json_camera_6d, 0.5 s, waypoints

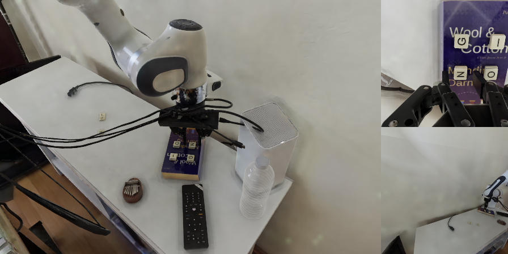R 6 40 734, 5 71 70, -99 -5 12, 36. Camera 595, -5 -72 -70
{"arm": {"position": [0.006, 0.040, 0.734], "rotation": [-0.117, 0.700, -0.705, -0.992, -0.050, 0.116], "gripper": 0.036}}

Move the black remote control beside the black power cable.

{"arm": {"position": [0.006, 0.062, 0.622], "rotation": [-0.118, 0.699, -0.705, -0.992, -0.047, 0.119], "gripper": 0.084}}
